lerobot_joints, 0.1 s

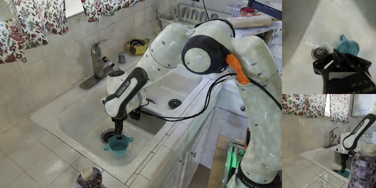R joints -8 34 0 -116 11 147 -40, 577 -65 -127, -3 11 -99, -39 92 12, 5. Camera 194 579 733, 30 -72 -62, -92 -39 0
{"j1.pos": -7.7, "j2.pos": 33.7, "j3.pos": -0.3, "j4.pos": -116.3, "j5.pos": 11.2, "j6.pos": 147.3, "j7.pos": -39.6, "grip.pos": 6}

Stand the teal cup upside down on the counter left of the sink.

{"j1.pos": -6.7, "j2.pos": 22.6, "j3.pos": -1.8, "j4.pos": -119.1, "j5.pos": 9.2, "j6.pos": 138.3, "j7.pos": -37.4, "grip.pos": 0}
